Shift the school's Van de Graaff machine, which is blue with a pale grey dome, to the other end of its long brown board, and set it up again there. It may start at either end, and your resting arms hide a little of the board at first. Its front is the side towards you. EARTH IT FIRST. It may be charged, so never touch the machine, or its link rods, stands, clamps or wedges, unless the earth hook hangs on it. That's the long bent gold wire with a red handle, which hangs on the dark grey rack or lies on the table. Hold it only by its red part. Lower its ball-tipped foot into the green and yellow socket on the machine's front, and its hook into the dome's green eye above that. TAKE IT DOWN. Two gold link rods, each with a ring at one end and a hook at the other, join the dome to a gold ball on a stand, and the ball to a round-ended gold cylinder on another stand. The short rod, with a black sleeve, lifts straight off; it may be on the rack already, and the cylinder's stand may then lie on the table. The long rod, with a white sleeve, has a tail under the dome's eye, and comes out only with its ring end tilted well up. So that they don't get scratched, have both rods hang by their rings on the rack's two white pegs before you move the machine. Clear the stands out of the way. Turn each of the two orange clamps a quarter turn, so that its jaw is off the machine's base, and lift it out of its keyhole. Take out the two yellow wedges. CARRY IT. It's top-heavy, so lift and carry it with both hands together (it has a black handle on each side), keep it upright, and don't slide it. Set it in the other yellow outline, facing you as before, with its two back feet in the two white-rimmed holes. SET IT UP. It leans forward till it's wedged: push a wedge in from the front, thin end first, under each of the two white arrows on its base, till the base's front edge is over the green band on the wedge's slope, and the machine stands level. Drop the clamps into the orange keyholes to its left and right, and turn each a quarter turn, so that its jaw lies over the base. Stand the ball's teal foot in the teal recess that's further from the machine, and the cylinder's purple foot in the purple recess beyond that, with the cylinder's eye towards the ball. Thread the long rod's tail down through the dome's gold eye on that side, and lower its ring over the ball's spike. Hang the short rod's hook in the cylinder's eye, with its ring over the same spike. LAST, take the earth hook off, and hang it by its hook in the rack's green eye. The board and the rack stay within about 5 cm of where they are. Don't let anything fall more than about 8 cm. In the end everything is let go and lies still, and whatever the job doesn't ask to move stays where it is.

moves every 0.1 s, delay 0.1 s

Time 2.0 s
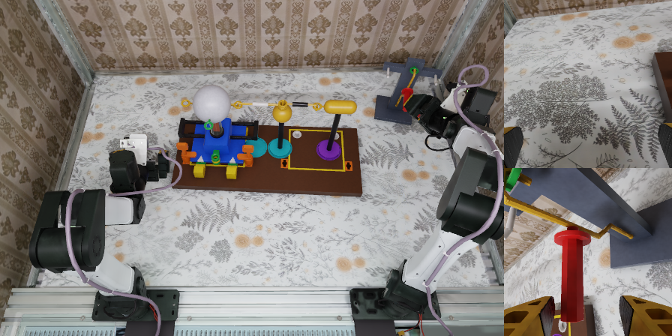C560 R600703415465550579571569488044 L418723393491542590599510505093

R500497500
hold
hold
hold
hold
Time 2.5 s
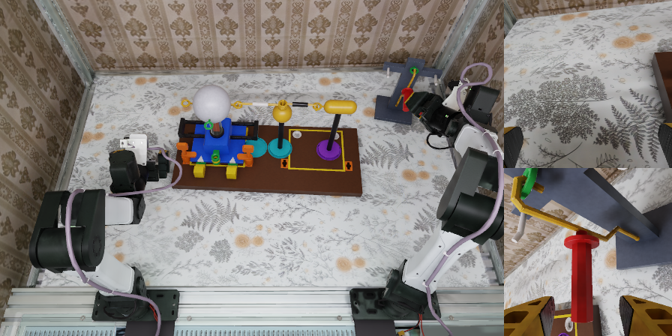C560 R599702415463549579570571488044 L418723393491542590599510505093

hold
R499502507
R498503512500501500500
R496503515500502500500
R495503513
R494502513
R495501513502501498500
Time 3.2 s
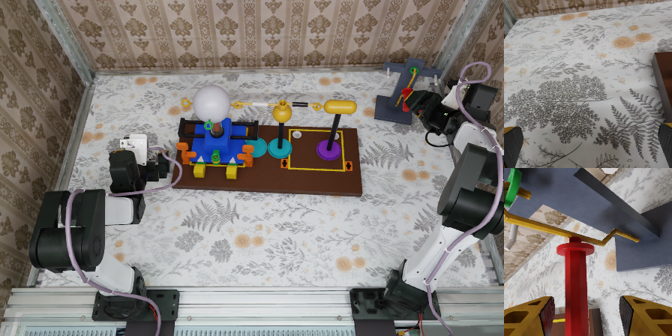C560 R599704417462550578567573486044 L418723393491542590599510505093

R496502513502501497500
R496502513503501496500
R495502514503501496500
R497500512503501496500
R499498511503501495500
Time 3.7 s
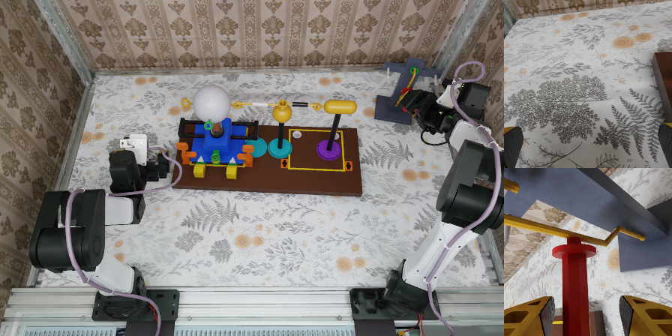C560 R597706419461550577566574486044 L418723393491542590599510505093

R500496509504501495500
R500496508504501495500
R500498507503502496500
R500498507503501496500
R500498506503501496500
